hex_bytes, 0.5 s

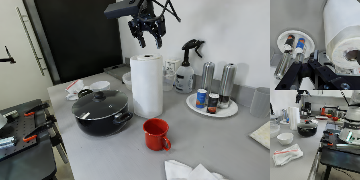R 55 78 524, 23 94 25, -74 0 68, 70. Camera 409, -4 44 90, 100 9 0

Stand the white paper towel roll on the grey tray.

75D85B81E7D075977A363
